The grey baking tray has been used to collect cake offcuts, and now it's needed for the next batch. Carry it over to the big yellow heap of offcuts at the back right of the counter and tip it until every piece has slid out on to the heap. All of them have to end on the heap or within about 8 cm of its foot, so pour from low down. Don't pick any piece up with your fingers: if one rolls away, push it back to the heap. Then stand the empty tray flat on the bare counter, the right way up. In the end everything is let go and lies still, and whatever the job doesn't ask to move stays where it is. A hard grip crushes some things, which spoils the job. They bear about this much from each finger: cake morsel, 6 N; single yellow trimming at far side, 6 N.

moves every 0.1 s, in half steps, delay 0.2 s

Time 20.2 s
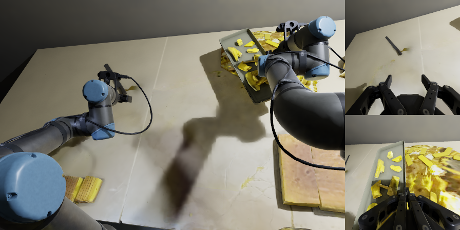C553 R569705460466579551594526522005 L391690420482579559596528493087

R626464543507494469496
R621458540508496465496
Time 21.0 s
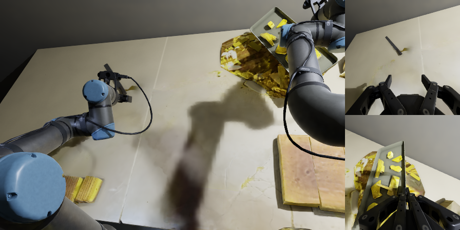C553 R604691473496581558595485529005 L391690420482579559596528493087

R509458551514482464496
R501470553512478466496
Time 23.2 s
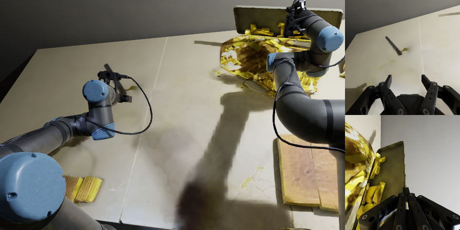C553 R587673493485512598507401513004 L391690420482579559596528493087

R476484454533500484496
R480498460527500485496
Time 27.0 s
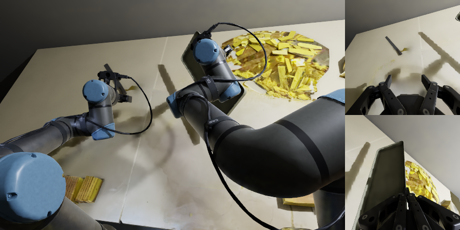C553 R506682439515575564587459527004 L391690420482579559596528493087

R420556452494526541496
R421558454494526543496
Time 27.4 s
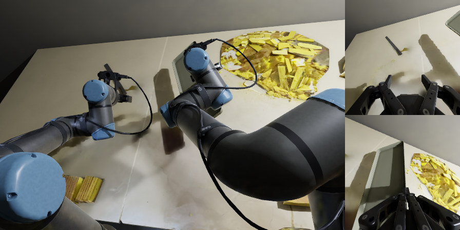C553 R491692430505581559598485512004 L391690420482579559596528493087

R421586454498520542496
R421590456498520544496
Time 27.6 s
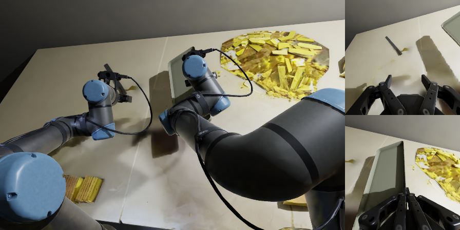C553 R485696427500582558600495506004 L391690420482579559596528493087

R433596463501516539496
R442598467500514535496
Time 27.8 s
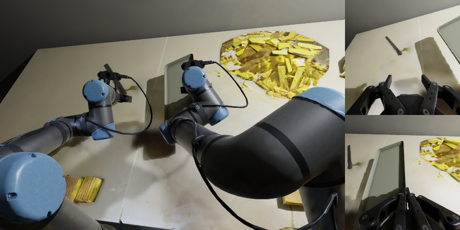C553 R476706422491581558599512498004 L391690420482579559596528493087

R464596478501506520496
R473588484500502508496
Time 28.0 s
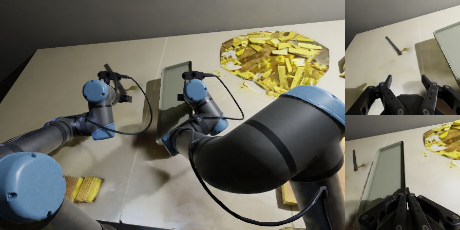C553 R472713420486580558598521494004 L391690420482579559596528493087

R487574491
R494562493
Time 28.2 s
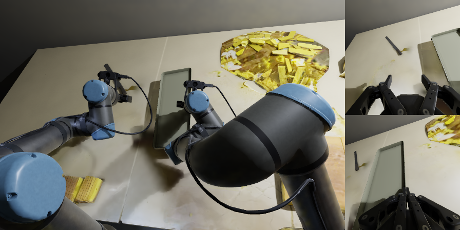C553 R468723418482579559596528493004 L391690420482579559596528493087

R500542498
R500530498
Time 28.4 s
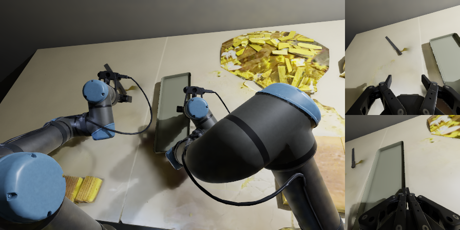C553 R467728417482579559596527493004 L391690420482579559596528493087

R500514500500500500518
R500506500500500500518
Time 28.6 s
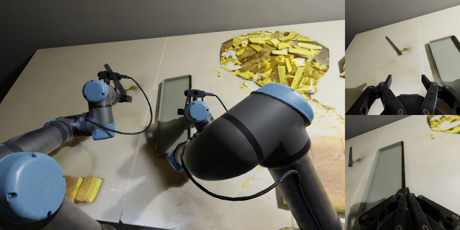C553 R467732417482579559596527493004 L391690420482579559596528493087

R500502500500500500518
R501504498500500500508
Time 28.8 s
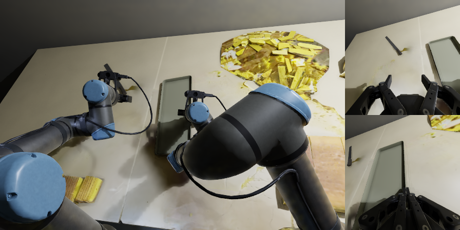C553 R467733417482579559596527493014 L391690420482579559596528493087

R501504498
R501504498
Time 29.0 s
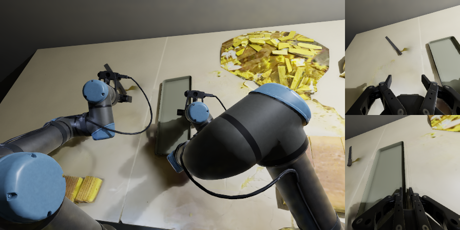C553 R467733417482579559596527493022 L391690420482579559596528493087

hold
hold
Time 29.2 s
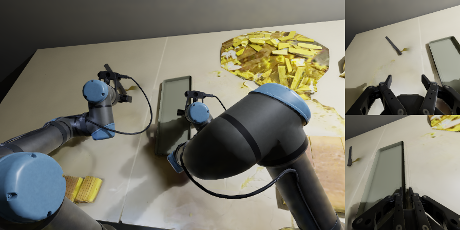C553 R467733417482579559596527493022 L391690420482579559596528493087

R504488499500500500511
R506476499500500500511
R510446500500500500540
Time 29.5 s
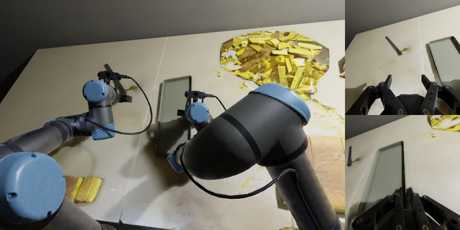C553 R467733417482579559596527493022 L391690420482579559596528493087

R512426499500500500540
R512404499500500500540
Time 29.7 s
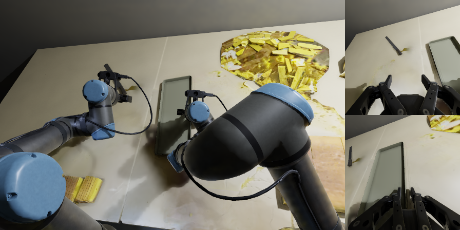C553 R468730417482579559596527493033 L391690420482579559596528493087

R508396500500500502540
R502410501500500502530
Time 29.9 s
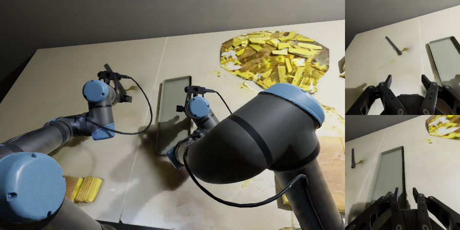C553 R469722416482579559596527493057 L391690420482579559596528493087

R500432502500500502518
R499466502500500500506
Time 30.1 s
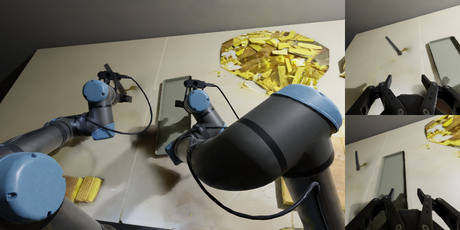C553 R469715416482579558596527493075 L391690420482579559596528493087

R499482502
R499494502
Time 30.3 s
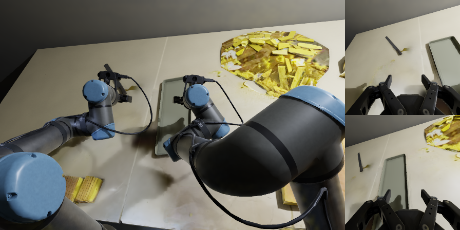C553 R469709416482579558596527493087 L391690420482579559596528493087

R500496500
R500496500
